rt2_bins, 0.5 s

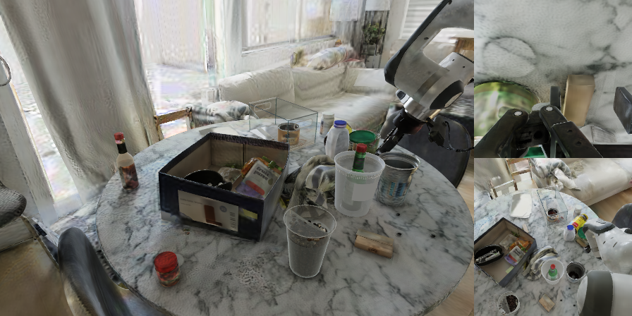R 531 -371 39, 42 13 -90, -29 96 0, 50. Camera 120 519 491, 71 -53 -46, -62 -79 -3

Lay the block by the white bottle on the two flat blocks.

0 134 130 119 131 118 127 113
